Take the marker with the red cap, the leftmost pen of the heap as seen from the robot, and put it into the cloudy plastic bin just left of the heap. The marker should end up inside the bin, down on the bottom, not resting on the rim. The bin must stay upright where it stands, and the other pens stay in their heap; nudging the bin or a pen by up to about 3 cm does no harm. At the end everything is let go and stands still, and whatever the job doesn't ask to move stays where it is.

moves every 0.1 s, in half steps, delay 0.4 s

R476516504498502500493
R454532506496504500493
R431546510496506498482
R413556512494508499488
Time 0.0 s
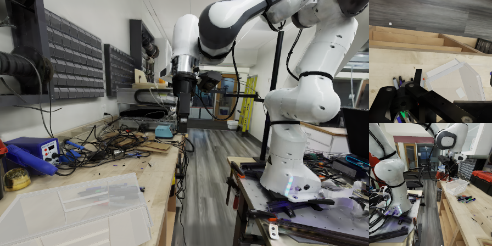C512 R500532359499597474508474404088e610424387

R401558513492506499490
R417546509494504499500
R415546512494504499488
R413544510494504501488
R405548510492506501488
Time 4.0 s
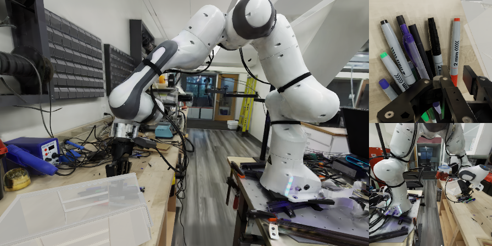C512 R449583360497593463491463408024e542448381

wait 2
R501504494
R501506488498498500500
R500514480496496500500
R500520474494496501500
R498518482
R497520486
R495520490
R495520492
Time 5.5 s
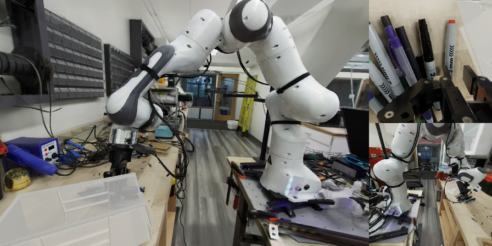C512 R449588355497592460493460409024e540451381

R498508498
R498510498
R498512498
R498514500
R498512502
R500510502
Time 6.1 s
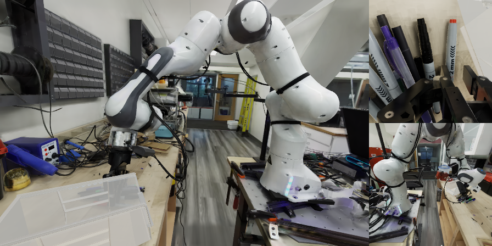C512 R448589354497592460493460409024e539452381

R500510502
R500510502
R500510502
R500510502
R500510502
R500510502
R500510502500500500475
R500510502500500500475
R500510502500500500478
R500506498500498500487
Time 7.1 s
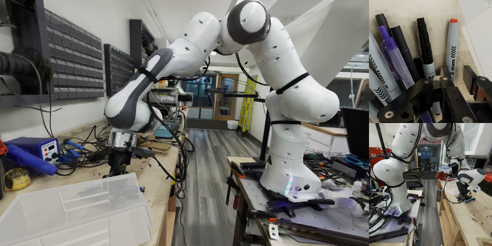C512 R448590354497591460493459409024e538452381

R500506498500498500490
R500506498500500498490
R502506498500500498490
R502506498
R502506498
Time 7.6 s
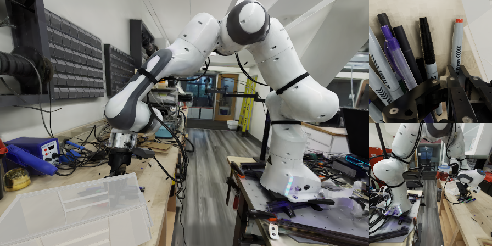C512 R448590355497591460493459409010e538452381

R502506498
R502506498
R503482510
R504458522
R506416540
R509378555
R518346565
R524368548
R532366547
R539366537505504492490
R543356534509506491490
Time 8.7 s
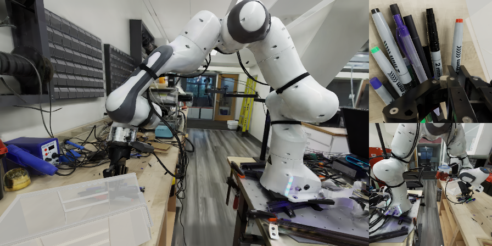C512 R446584359495591459494459409010e540450383

R544378494515510489490
R542406454521514488490
R542438426525518488490
R540466408527518488490
R534482411529520489490
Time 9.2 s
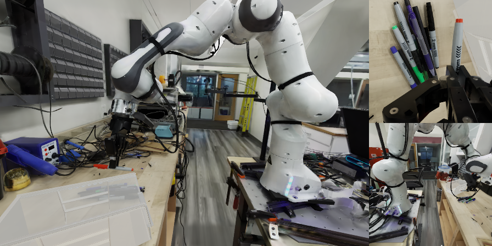C512 R444562367494592461494460408010e549441385

R525488419529522491490
R517488424530522493490
R508486427528522494490
R500486432528522496490
R498488454522518496490
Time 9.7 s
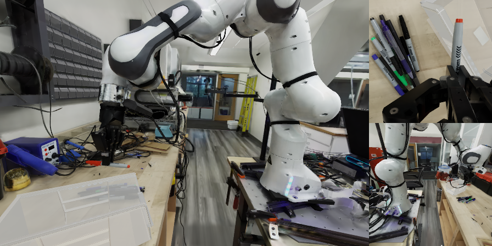C512 R447554351497596473485473405010e555437379

R499490464520516494490
R500490476520514494490
R500488480520514494490
R502484482518514494490
R503484484516512495490
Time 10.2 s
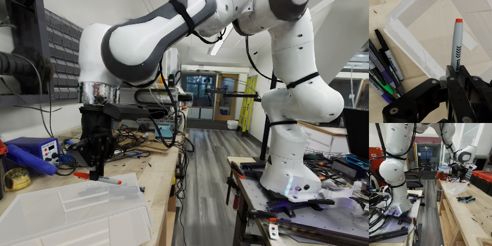C512 R448554335497599486476486404010e555439371

R503482492514510495490
R504482496514510495490
R504482500514510495490
R506482497514510495490
R506482497514510495490
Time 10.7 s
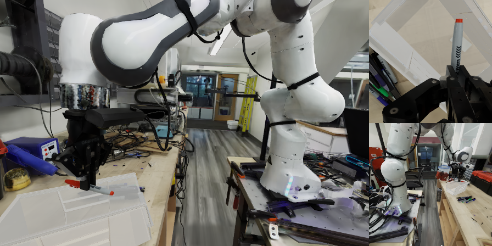C512 R447555328498600493472492404010e553441367

R506482501512508497490
R505482508512508497490
R507482513510506497490
R508480517510506497490
R508480517510506497490
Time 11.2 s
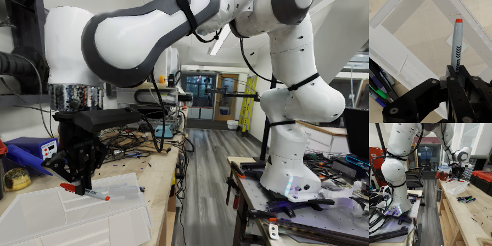C512 R447555324499600495470495405010e552443365

R508480517510506497490
R507480511508506497490
R509484507
R508490503
R506494503
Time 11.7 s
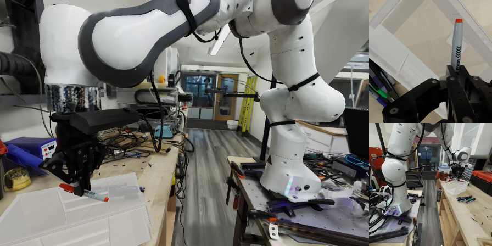C512 R447555325500600498468498405010e551443364

R504496504
R504498504
R504500502
R504500502
R504502502
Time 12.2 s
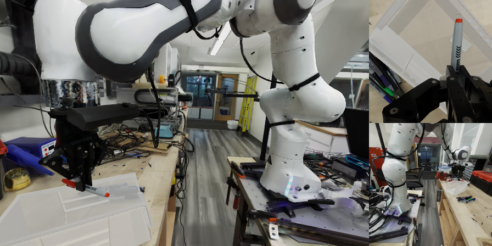C512 R447553325501600501466501406010e552443364

R504502500
R504502502
R504502500
hold
hold
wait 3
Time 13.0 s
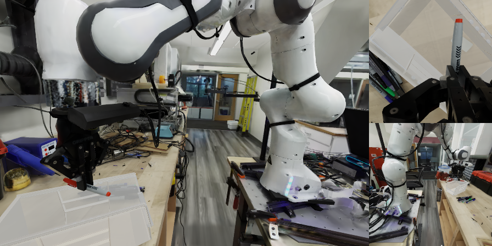C512 R448553326501600501466501406010e552443364

R498524498
R500550498
R498578498
R493598495
R489602493
R485608493
R483604491
R483596491
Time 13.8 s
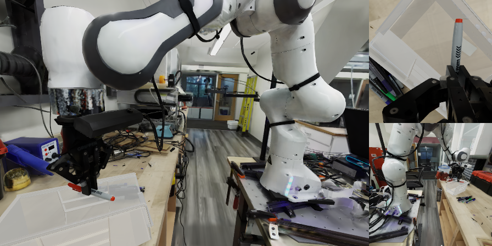C512 R450558327501600501466502406010e552443364

R483572491
R483562491
R483552489494500503490
R483548489494500503490
R483546489494500503490
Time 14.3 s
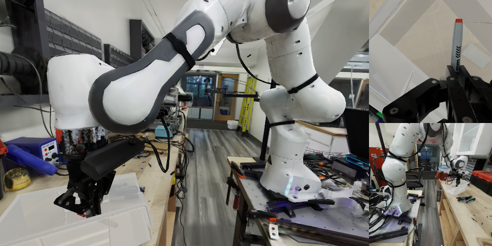C512 R450575327501600502467503406010e546449361

R485542491
R485538491
R485534491
R483534491
R483534491
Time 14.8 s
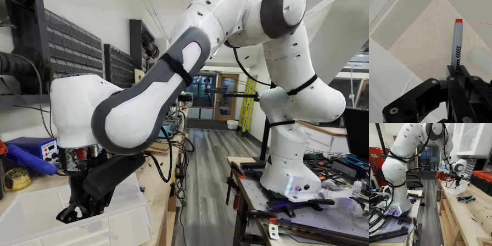C512 R450583327501600503467503406010e544453359

R483530491
R483526489
R483520489494500501490
R481516490494500501490
R481514490494500501490
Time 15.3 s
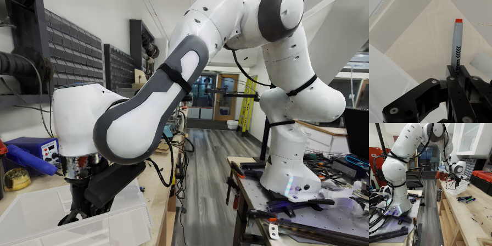C512 R450587327501600503467503406010e542454359

R481514492494500501490
R481512492
R486510495
R490508497
R496508498
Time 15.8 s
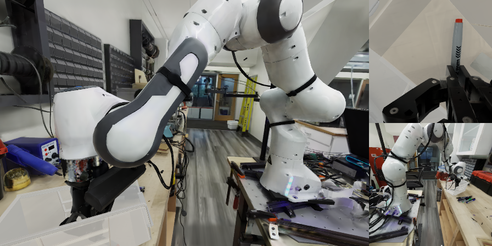C512 R450588327501600502466502406010e542455358

R502508498
R504506500
R504506500
R504502500
R504500500
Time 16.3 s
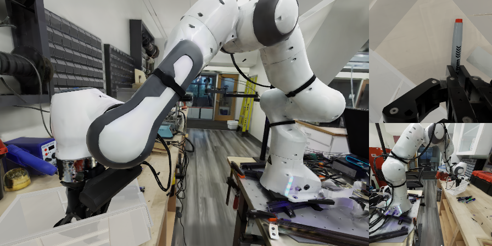C512 R448589326500600500467500406010e540457359

R504500500500500500514
R504500500500500500512
R504500500500500500512
R502496500
R500490500
R500490500
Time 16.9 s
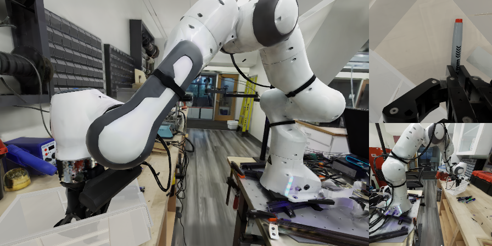C512 R448590326500600500467500406014e540457359

R500490502
R500490502
R502492502
R502492502
R504492502
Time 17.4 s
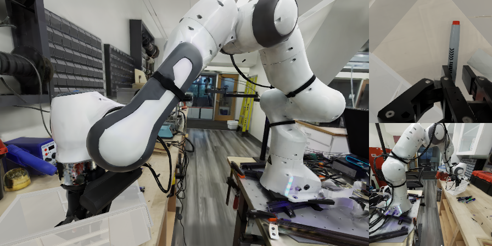C512 R448590326501600500467500406022e540458358

R504464502
R504438504
R508398503
R515366507
R519344510
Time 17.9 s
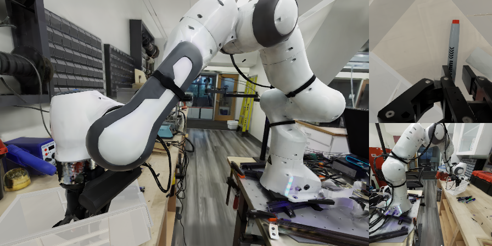C512 R447590325500600500467500406022e540457359

R519336514506500495500
R520338516506500495540
R518344517508500495540
R515396515508500497540
R511446513508500497540
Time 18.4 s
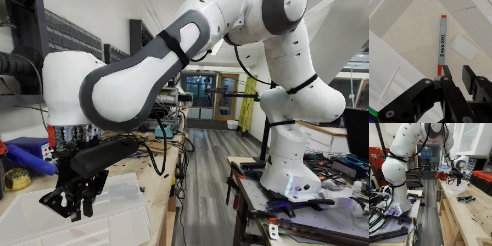C512 R446570324499600497467497406022e546449362

R509490513508502497540
R509512513510502495536
R507516513510502495527
R507516511510502495517
R503510508508502497508
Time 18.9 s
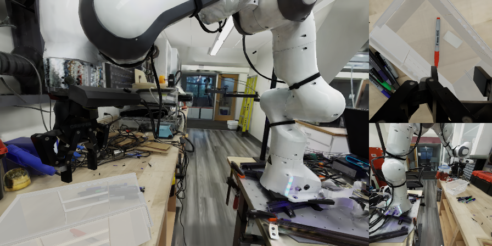C512 R447545324498600496467496406056e555440366

R500506504
hold
R496496500
R494496499
R494496499
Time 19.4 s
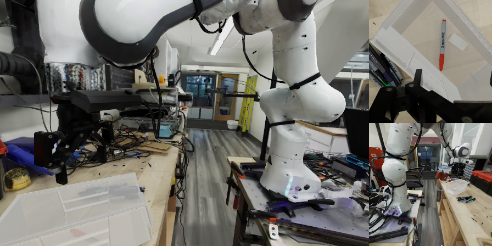C512 R448547326500600500468500405087e555440365

hold
hold
hold
hold
hold
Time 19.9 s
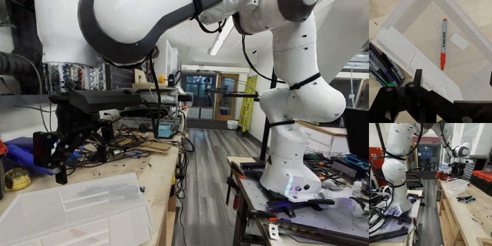C512 R448547326500600501467501406087e555441365

hold
hold
hold
hold
hold
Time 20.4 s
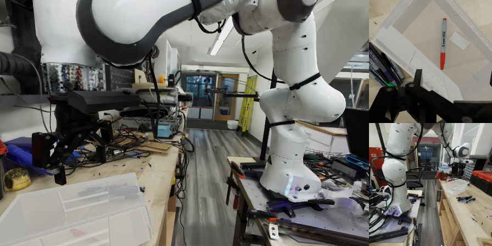C512 R448547326500600501467501406087e554441365

hold
hold
hold
hold
hold
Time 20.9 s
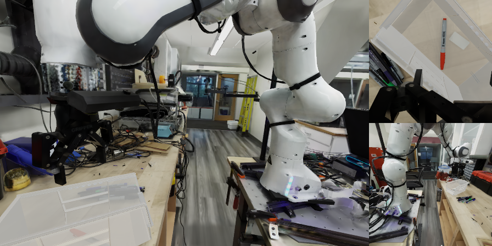C512 R448547326500600501467501406087e554441365

hold
hold
hold
hold
hold
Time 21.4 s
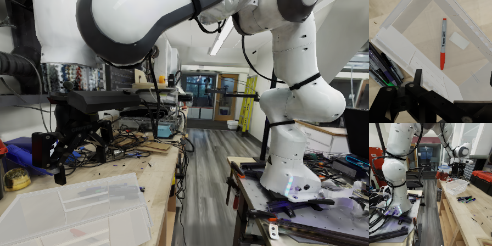C512 R448547326500600501467501406087e554441365

done
